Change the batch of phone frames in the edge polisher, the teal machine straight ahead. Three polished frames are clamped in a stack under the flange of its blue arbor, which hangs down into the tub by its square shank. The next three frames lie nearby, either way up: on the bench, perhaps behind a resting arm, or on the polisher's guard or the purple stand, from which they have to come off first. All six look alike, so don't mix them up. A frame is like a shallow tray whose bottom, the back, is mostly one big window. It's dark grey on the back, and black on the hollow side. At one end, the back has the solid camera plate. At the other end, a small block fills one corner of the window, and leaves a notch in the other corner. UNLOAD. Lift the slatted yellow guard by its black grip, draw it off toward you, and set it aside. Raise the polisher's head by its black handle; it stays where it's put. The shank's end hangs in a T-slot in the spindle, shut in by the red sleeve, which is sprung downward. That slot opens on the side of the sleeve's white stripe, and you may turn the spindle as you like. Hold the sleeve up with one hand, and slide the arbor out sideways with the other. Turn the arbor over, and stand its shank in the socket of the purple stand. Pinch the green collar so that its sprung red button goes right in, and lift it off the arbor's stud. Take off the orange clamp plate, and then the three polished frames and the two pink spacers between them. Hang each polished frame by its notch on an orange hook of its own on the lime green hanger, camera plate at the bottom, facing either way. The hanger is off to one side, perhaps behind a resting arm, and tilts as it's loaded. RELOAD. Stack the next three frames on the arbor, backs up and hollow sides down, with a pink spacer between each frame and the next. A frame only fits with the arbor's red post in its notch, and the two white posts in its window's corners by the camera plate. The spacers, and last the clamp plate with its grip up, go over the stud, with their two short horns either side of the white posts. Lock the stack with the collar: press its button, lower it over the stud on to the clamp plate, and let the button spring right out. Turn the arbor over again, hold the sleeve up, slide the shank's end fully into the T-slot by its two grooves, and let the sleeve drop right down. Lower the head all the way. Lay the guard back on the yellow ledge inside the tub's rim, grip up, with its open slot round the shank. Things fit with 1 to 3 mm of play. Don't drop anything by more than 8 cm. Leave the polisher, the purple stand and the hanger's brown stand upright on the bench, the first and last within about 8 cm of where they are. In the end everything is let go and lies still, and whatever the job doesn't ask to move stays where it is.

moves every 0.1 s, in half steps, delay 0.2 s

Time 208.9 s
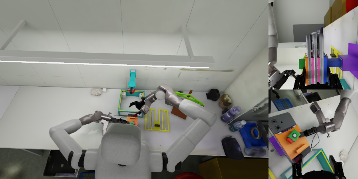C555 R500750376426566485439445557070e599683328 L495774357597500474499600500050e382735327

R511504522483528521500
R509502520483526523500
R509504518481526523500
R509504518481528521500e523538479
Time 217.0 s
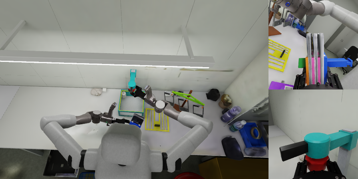C555 R497735418420499560560500580046e604706326 L499760350597502475486421441050e378709332

L500496498403502524490e500510500
L507498530444490505490
L517504559487476487490
L514504545497480486490
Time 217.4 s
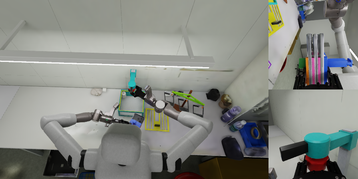C555 R497735418420499560560500580046e604706326 L500760351597500476500400499050e379710333

L508504544497482488490
L507500562499474484490e502548490
L504500548499480488490e497544486
L494502546498482490490
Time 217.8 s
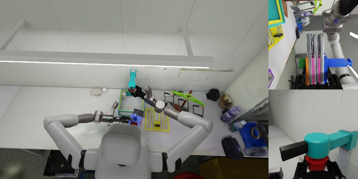C555 R497735418420499560560500580046e604706326 L502761363599491493491400499050e381715334

L485500565498478490490
L485500563500478490490
L479500557500482492490e493534480
L471498559498482494490e489534474
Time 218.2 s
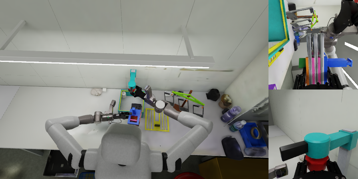C555 R497735418420499560560500580046e604706326 L500763374599486507486401499050e380721332

L461498566498480494490
L459498562498484498490
L457498562498488502490
L457496562500488504490e491514482
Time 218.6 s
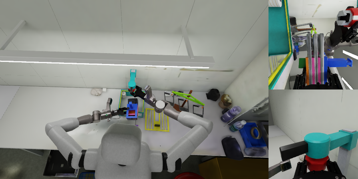C555 R497735418420499560560500580046e604706326 L494764385597484518484401499050e379726329

L461498566502486508490e491518480
L465500564500486508490
L469500557498490508490
L478496541500494504490
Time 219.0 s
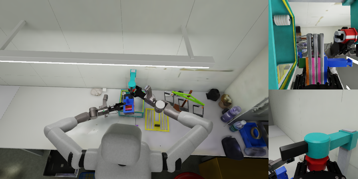C555 R497735418420499560560500580046e604706326 L487765396596490525490401499050e378727327

L494494536502494504490e504518494
L505498532500494506490e506526494
L507496528500494502490
L505496522500496502490
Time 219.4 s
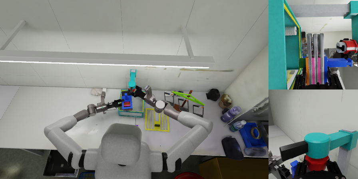C555 R497735418420499560560500580046e604706326 L484767405595497530497400500050e379728327

L505496518
L503492520502496502490e506520494
L505492518e506524492
L503492516500496498490
